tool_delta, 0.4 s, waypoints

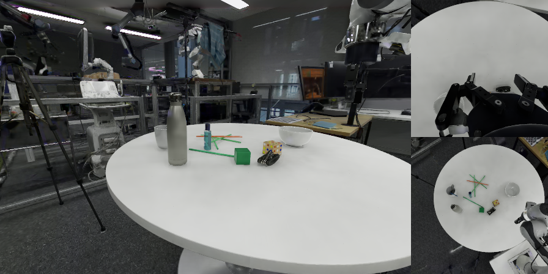R 454 43 570, -3 99 -10, -77 -9 -63, 88. Camera 270, 0 26 97, 100 -1 0

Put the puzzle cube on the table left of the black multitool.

R328513571506496514500
